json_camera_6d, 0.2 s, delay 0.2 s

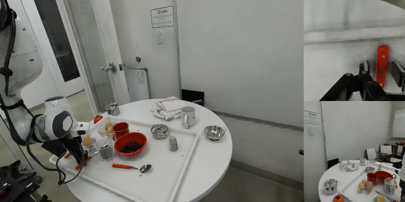R -333 293 799, 13 89 43, -83 -14 53, 37. Camera 585, -13 -89 -43
{"arm": {"position": [-0.333, 0.293, 0.799], "rotation": [-0.536, 0.432, -0.726, -0.834, -0.135, 0.535], "gripper": 0.037}}

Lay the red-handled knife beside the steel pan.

{"arm": {"position": [-0.338, 0.269, 0.786], "rotation": [-0.536, 0.430, -0.727, -0.834, -0.134, 0.536], "gripper": 0.038}}
